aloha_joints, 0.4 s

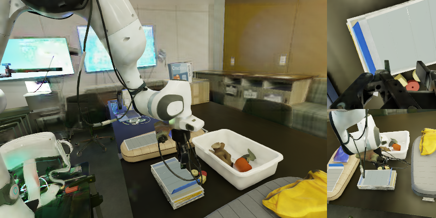R joints -10 33 16 -121 -19 152 34, 566 65 126, -1 -1 -100, 27 96 -1, 45. Camera 299 -452 546, 34 89 -29, 92 -38 -7
[-0.179, 0.574, 0.272, -2.115, -0.324, 2.655, 0.600, 0.51]

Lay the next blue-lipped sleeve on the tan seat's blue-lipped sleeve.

[-0.294, 0.600, 0.287, -2.151, -0.391, 2.714, 0.329, 0.52]
